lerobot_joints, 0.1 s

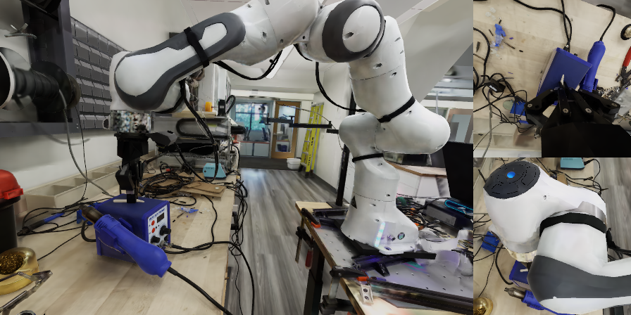R joints 33 37 -30 -90 24 124 -17, 692 112 153, 2 4 -100, -21 98 3, 6. Camera 417 566 361, 2 -98 -19, -100 -3 5
{"j1.pos": 32.8, "j2.pos": 36.8, "j3.pos": -29.8, "j4.pos": -90.4, "j5.pos": 23.6, "j6.pos": 123.9, "j7.pos": -16.8, "grip.pos": 7}

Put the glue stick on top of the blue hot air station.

{"j1.pos": 33.6, "j2.pos": 36.6, "j3.pos": -30.4, "j4.pos": -90.4, "j5.pos": 21.7, "j6.pos": 122.5, "j7.pos": -14.8, "grip.pos": 0}
